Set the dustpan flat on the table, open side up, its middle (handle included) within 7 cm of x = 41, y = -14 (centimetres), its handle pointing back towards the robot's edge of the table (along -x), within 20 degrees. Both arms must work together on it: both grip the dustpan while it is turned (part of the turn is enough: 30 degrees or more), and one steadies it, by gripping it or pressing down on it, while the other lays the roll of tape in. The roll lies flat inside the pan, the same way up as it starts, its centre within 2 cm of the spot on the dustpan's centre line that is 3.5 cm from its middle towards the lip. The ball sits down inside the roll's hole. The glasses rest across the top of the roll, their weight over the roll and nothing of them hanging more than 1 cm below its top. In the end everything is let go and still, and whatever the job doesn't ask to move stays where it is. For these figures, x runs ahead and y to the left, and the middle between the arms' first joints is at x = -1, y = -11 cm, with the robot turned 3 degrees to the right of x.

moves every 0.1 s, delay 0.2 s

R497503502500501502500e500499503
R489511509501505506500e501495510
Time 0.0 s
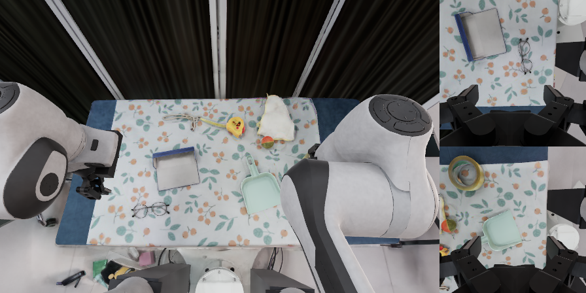C566 R550647288499600498496498400085e546559172 L425643295500600501496501400085e421560175

R479523518502511511500e502491522
R473534525502517515500e503487534
R472540528502522517500e504486541
R478544529501527517500e504487546
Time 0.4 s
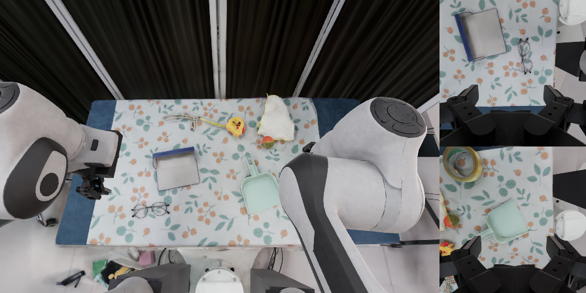C566 R542655294485599501480498402085e547556179 L425643295500600501496501400085e421560175

R488548526500532515500e503490549
R499550521498535512500e503493550
R509550514497535508500e502496547
R516547506496532504500e502499543
